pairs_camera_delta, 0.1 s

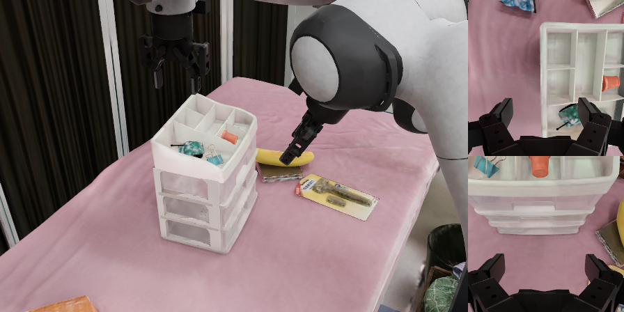R 113 -17 996, -46 62 63, 34 -53 77, 85. L -113 -140 1001, 0 82 57, 94 19 -28, 70. Camera 760, -1 -82 -57

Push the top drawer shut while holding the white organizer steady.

R: position x=+9 y=+0 z=-2 rotation rx=-0.1 ry=-0.3 rz=+0.0 | L: position x=+1 y=-15 z=-4 rotation rx=+0.0 ry=+0.4 rz=-0.4 grip=+15
